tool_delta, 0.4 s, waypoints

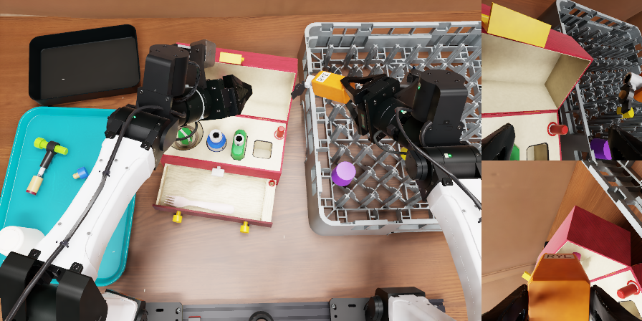R 198 642 358, -48 49 73, 31 87 -38, 37. L -11 663 367, 63 57 52, 74 -63 -21, 61. Camera 907, 1 94 33, 100 -1 0

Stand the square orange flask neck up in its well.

R398483448553434491494 L456557428427475452501
